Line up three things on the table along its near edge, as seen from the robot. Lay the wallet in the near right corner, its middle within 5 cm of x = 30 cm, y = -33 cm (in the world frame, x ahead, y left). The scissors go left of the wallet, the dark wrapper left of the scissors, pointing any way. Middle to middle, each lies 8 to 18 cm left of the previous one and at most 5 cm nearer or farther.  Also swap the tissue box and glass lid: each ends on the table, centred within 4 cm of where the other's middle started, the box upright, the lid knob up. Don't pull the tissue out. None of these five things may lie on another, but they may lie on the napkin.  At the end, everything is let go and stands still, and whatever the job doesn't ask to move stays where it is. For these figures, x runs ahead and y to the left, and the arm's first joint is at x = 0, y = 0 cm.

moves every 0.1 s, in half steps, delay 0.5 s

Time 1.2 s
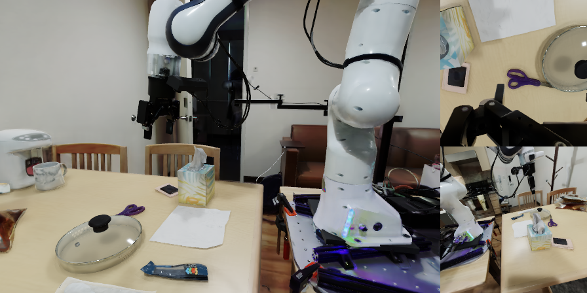C513 R452534412487599507456500410088e568422388

R469556585499506496500
R468556584499506496500
R468554584499506498500
R466556584499506498500
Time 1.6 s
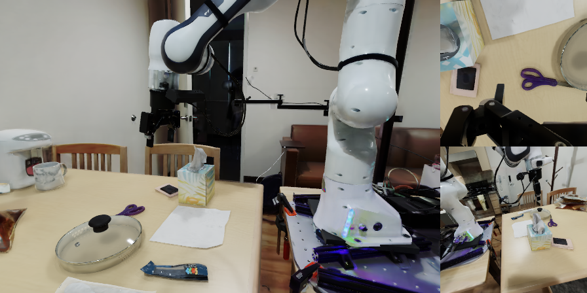C513 R450542423489599506452500412088e560424393

R468556584497506497500
R469556585497506497500
R467556586497506497500
R466558584497506497500
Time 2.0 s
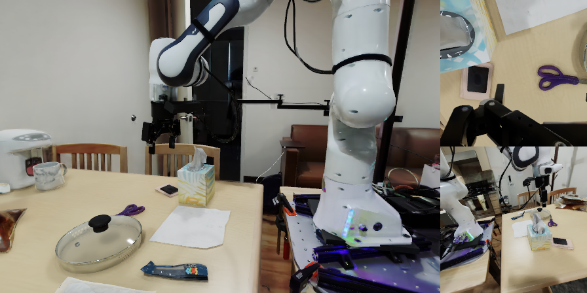C513 R447551435492600505448500415088e551428398

R467558582495508498500
R467558580495508498500
R469558581495508498500
R469558581494508496500
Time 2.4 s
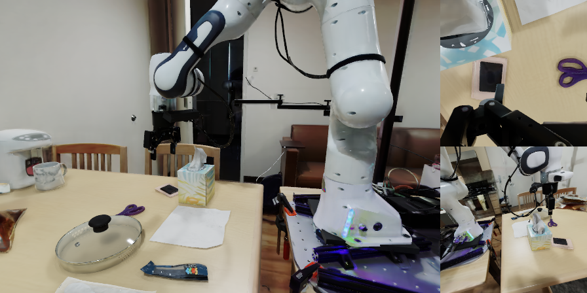C513 R445559447495600505444501417088e542433404

R472554578494506496500
R474548569494506496500
R478538557494504496500
R482524538
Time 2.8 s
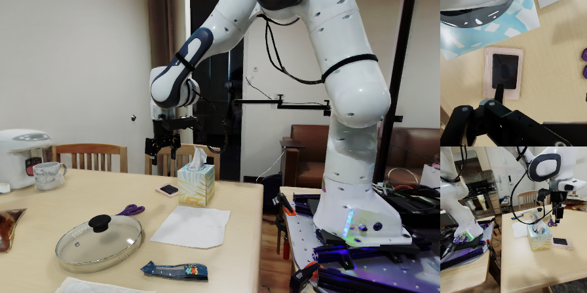C513 R443568458496600504440501420088e535439410

R484518531
R486512526497502497500
R490512525
R491510522
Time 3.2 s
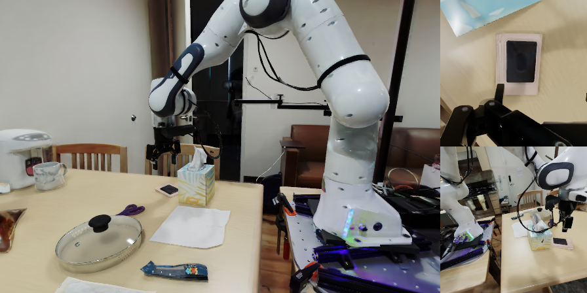C513 R440576469498600502437501423088e529446416

R493510522
R494510519495502498500
R494510519
R495510521
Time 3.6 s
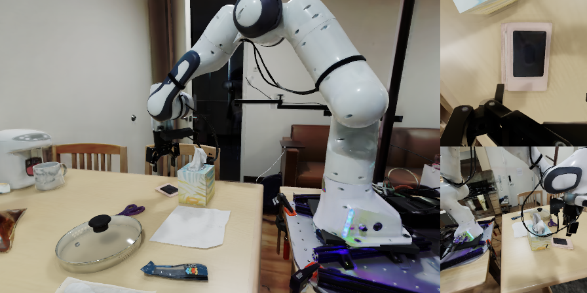C513 R438579473499600502436501423088e526451419

R495506515
R497502510
R498498505
R499496503
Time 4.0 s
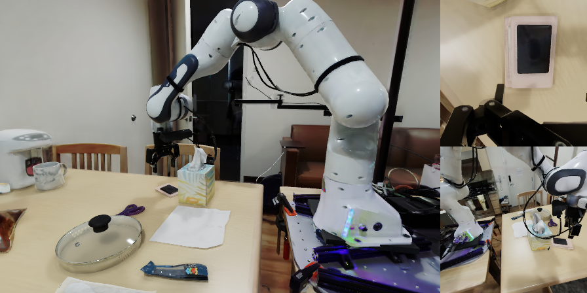C513 R438581475499600502435501424088e525453420

R499496503
hold
hold
hold
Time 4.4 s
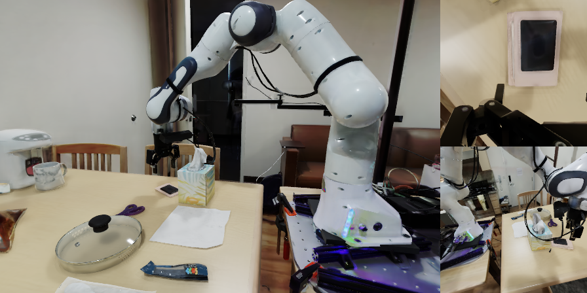C513 R437582477499600501434501424088e524454421

hold
hold
hold
hold
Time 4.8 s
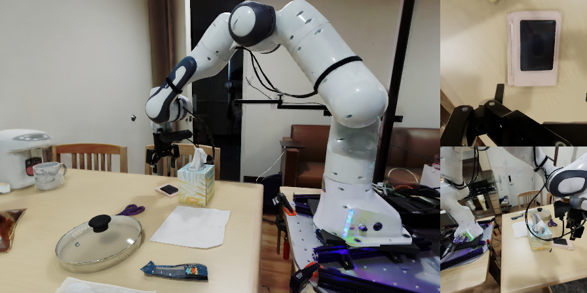C513 R437581477500600500435500424088e524455422

hold
hold
R501526497
R502554495
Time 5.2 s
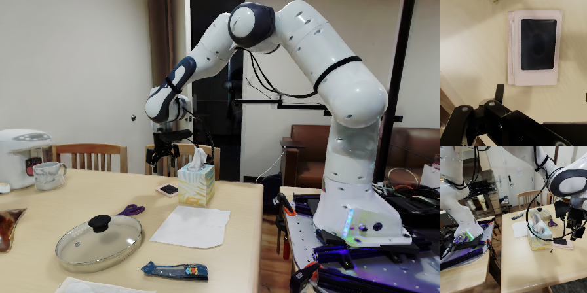C513 R437581477500600500435500424088e523456422

R501552497
R497562499
R492560503
R491558503
R489542504
R487536505
R486530503
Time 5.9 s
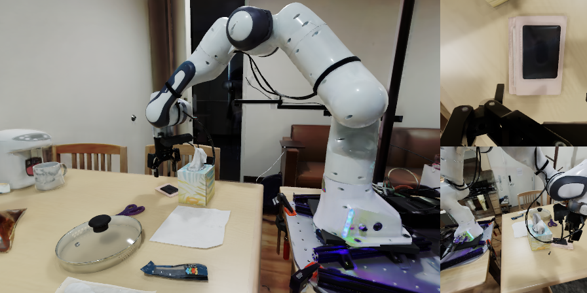C513 R439588476502600499435500424088e522458423

R486526503
R488526502
R488524502
R488524502
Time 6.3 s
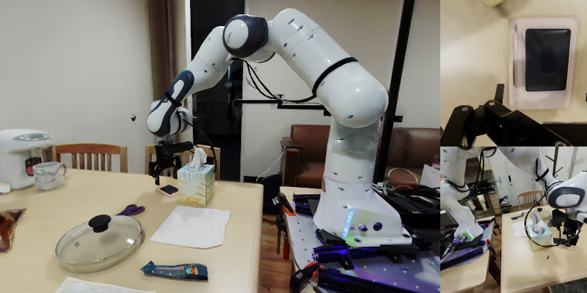C513 R439595476502600499435500424088e520462424

R488522502
R488520502
R488514502
R488510502
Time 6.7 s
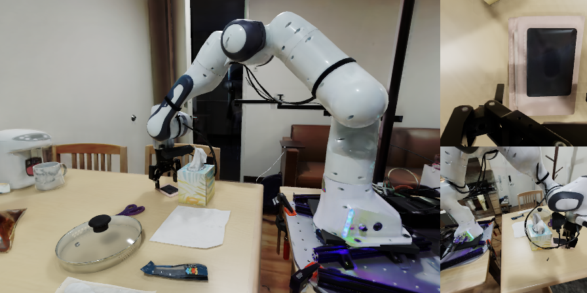C513 R439599476502600499435500424088e519464425

R488506502
R488504502
R488502502
R490502501
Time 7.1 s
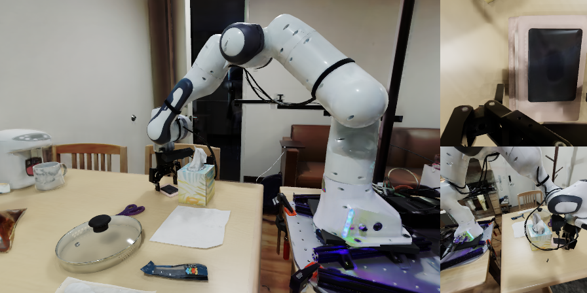C513 R439602476502600499435500424088e518466425

R491502499
R495502498
R499502496
hold
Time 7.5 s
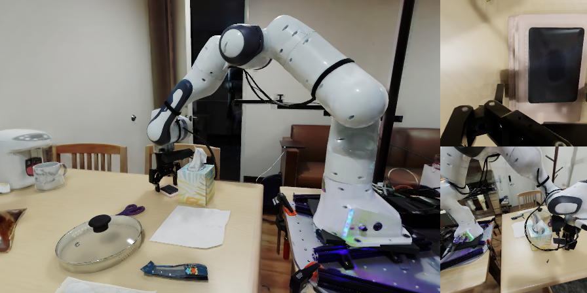C513 R439602477502600499435500424088e518466425

hold
R503498497
R503498497
R504498499
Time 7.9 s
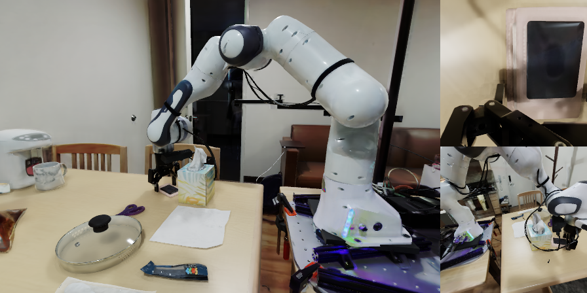C513 R438602477500600500435500424088e518467425

R504498499
R504498499
R504498499
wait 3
R502496499500500500460
R502496499499500498460
R502496499499500498460
R501498497499500498460
R503502497499500498460
R503504497499500498460
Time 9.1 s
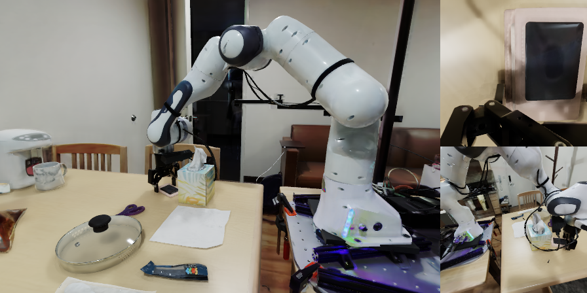C513 R438603476500600500435500424085e518467425

R503504497499500498460
R503504497
R503504497
R503504497
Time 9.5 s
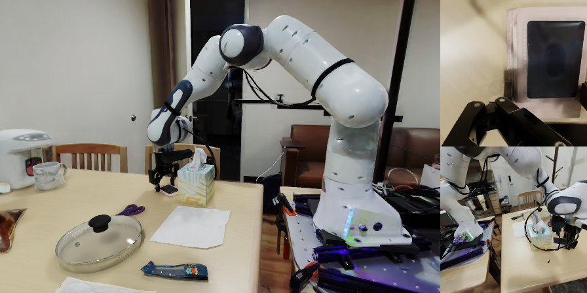C513 R437602477499600500435500424073e518466425

R503504497
R503502497
R503502497
R503502497
R503502497
R503502497
R503502497
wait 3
R502474499
R502444499
R500416500
R496394506503500501460
R493380509503500503460
R493374511504500505460
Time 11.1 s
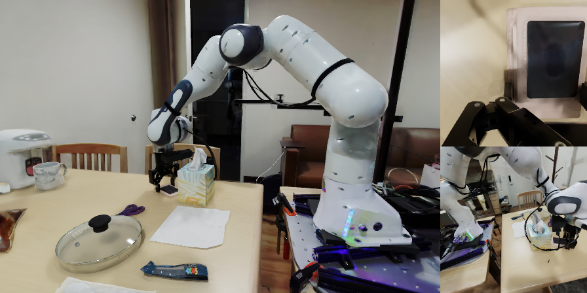C513 R438602476500600499435500424073e518465425

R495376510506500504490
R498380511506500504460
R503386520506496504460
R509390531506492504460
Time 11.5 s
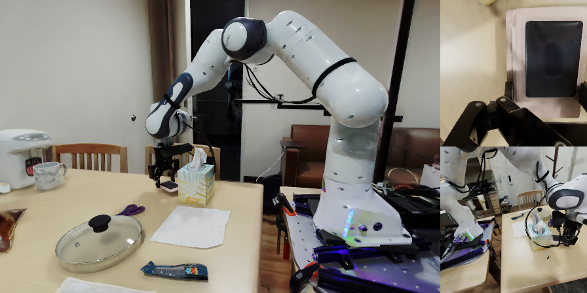C513 R438592475502600498435500424072e520461423

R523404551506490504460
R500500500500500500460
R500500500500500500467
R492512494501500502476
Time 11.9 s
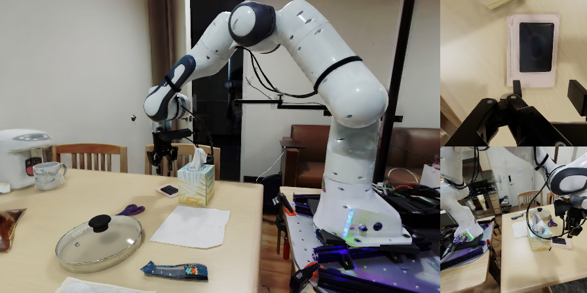C513 R438577475502600498436500424048e525453421

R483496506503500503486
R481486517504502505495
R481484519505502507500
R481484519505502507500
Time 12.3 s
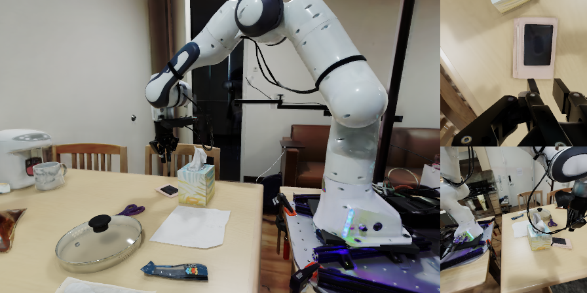C513 R441571475504600497437500423015e528449420

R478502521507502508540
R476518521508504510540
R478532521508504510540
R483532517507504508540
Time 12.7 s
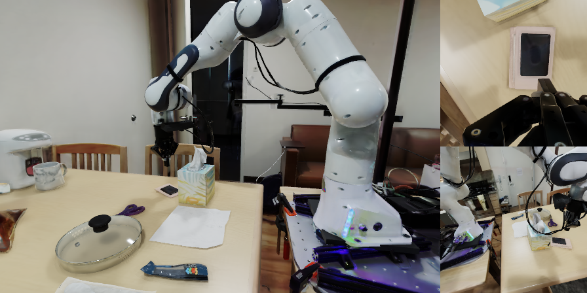C513 R441573473505600496437500422000e527450420

R486536514506502506540
R486532514506502506540
R486528514506502506540
R486526514507502508540
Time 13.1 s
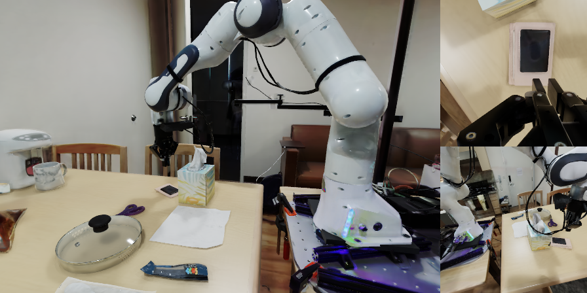C513 R440573474502600497436500423021e527450420

R487524511507502508533
R487522511506502506524
R489522510506502506515
R489518510506502506506
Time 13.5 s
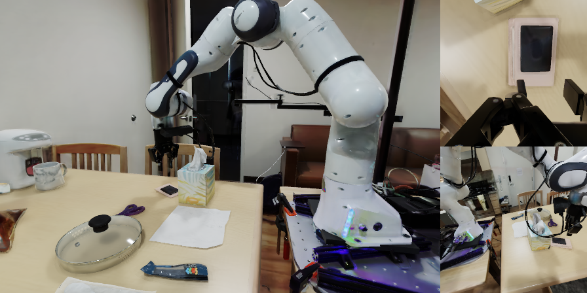C513 R439578475501600498435500424056e526452421

R489512510506502504500
R489508510506500504500
R489504510506500504500
R489502512506500504500
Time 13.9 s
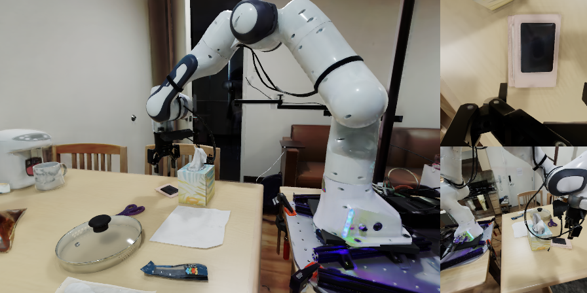C513 R439581475500600499435499424088e525453421

R489502512506500504500
R493504511
R496504508
R499502504
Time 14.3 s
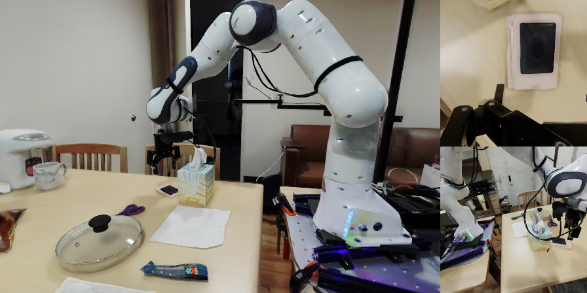C513 R438582475500600499434499425088e524454421

hold
hold
hold
hold
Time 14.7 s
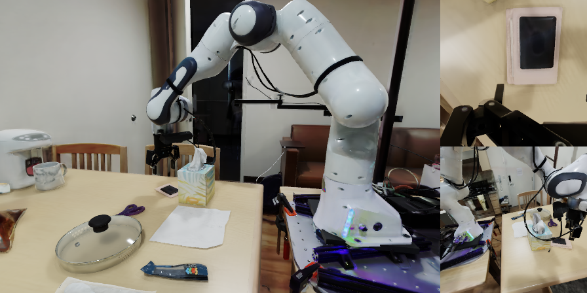C513 R437583476498600501434500425088e524454421

R509524490
R519548483497500497500
R521566482
R514572486
R506564492497500497500
R501544496
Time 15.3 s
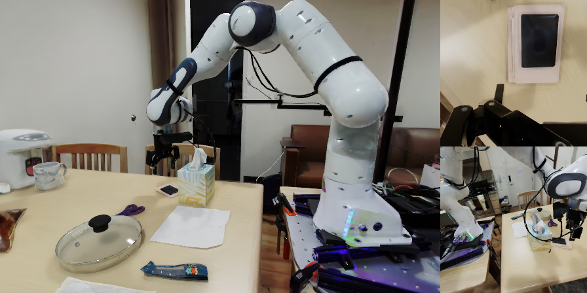C513 R437583476498600502434500425088e523455421

R495532498
R490526501
R486524503
R486524503
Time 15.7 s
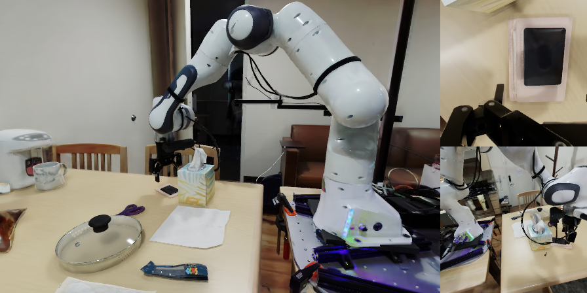C513 R441593474500600501434501424088e522457422

R484524503
R485524505
R485522505
R485520505
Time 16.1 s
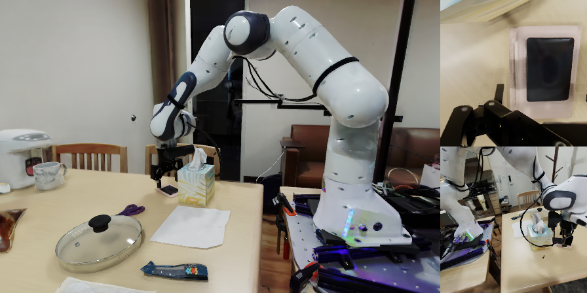C513 R442597473501600501434501424088e521460423

R487516505
R486510503
R486506503
R486502503
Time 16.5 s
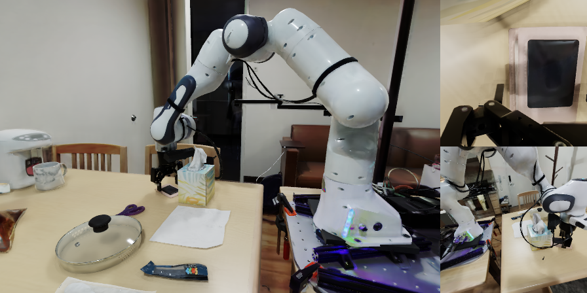C513 R442600473501600501435501424088e520462423

R486502503
R486502503
R488502502
R492504501
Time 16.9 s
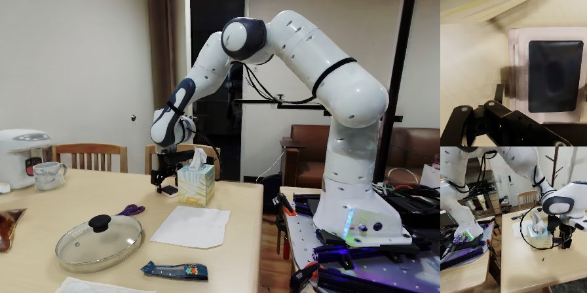C513 R442602473501600501435501424088e519463424

R496502499
hold
hold
R503498497
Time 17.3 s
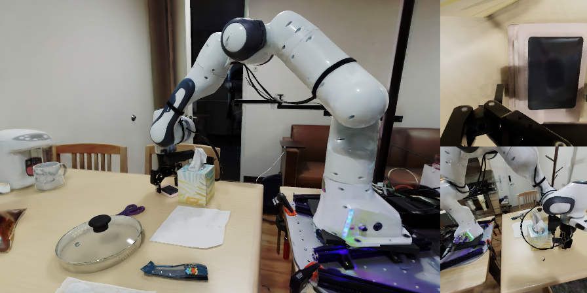C513 R441602474500600501435501424088e519464424

R505498496
R506498498
R504498499
R504496499
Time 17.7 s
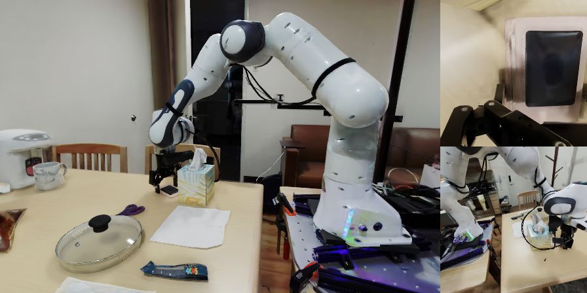C513 R440603474500600501435501424088e518464424

hold
hold
hold
hold
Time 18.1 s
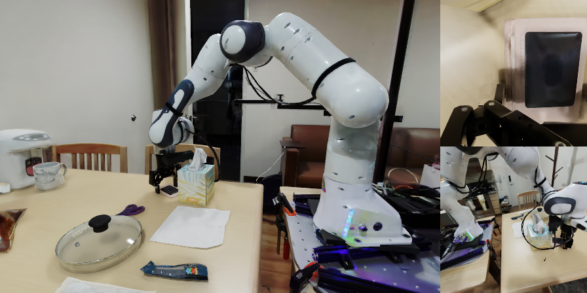C513 R440603474500600501435501424088e518465424

R501496497500498500460
R502496499500498500460
R502496499500498500460
R502498499500498500460
R503504497500498500460
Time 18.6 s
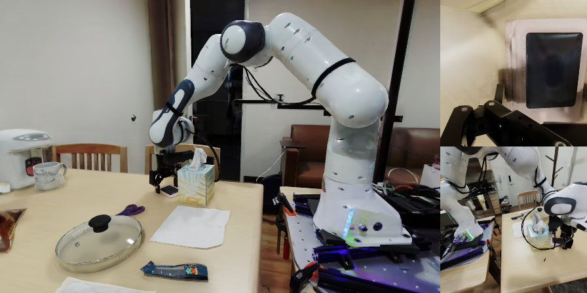C513 R440603474500600500434500425088e518464424

R503506497500498500460
R504504499500498500460
R504504499
R504504499
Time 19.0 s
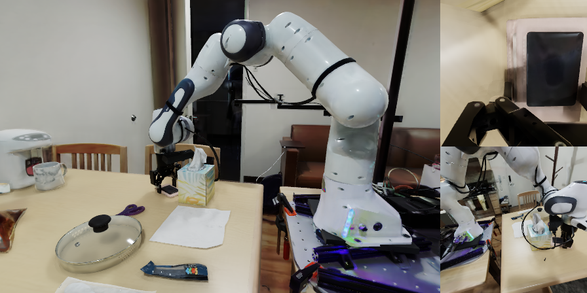C513 R440602474500600500434500425073e519464424

R504504499
R502504499
R502504499
R502504499
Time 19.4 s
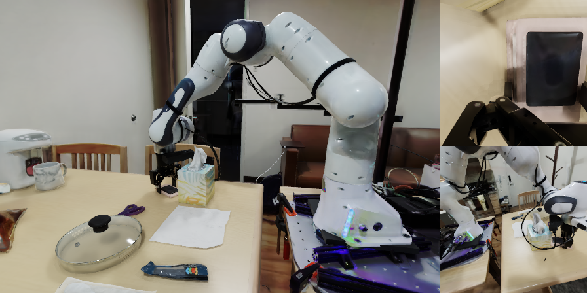C513 R440602474500600500435500424073e519464424

R502504499
R502504499
R502504499
R502504499
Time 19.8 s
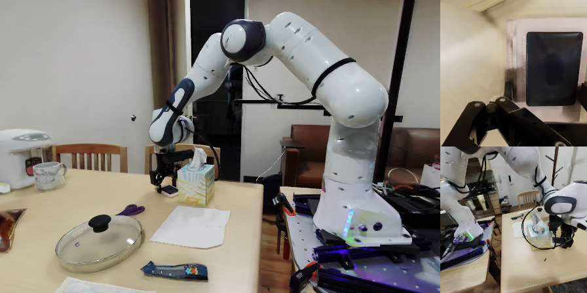C513 R440602474500600500435500424073e519464424

R502504499
R502504499
R502504499
R502504499
R502504499
R502504499
R502504499
R494478508500494500490
R490452519500488500490
R489438542500474500490
R491426565500464500490
R497432588500456500490
R502446601502452499490
R512462604502452499490
R515474603502450499490
R530482591502452499490
